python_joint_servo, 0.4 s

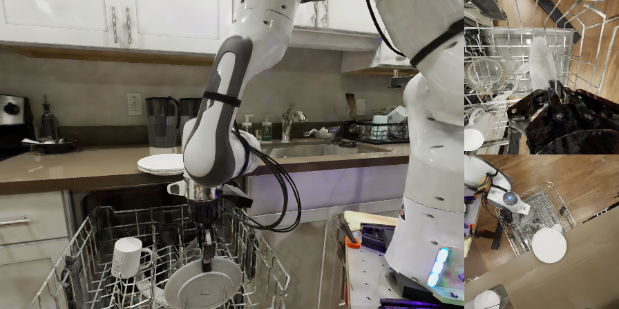R joints 8 29 3 -140 19 165 -46, 442 91 -151, -8 10 -99, -63 77 13, 7. Camera 184 526 224, 39 -90 -21, -92 -40 0
arm.servo_j([0.148, 0.505, 0.049, -2.436, 0.334, 2.876, -0.801])
arm.gripper.move(0.007)

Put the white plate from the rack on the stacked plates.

arm.servo_j([0.259, 0.306, -0.037, -2.524, 0.251, 2.787, -0.682])
arm.gripper.move(0.000)
